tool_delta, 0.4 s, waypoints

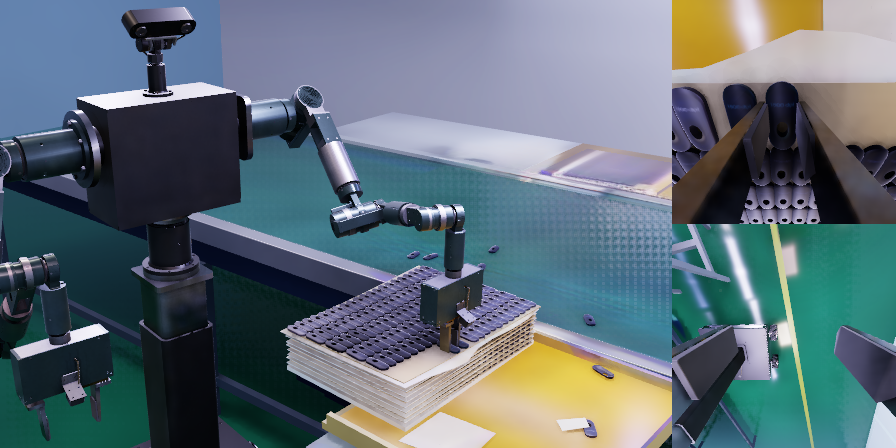R -452 779 1152, 1 100 -1, -78 0 -62, 80. L 238 802 1471, 0 100 0, -72 0 -70, 20. Base. Camera 919, 0 34 94, 100 0 0

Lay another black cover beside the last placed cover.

R500500500500500500500 L499496501500499500480 B500500500
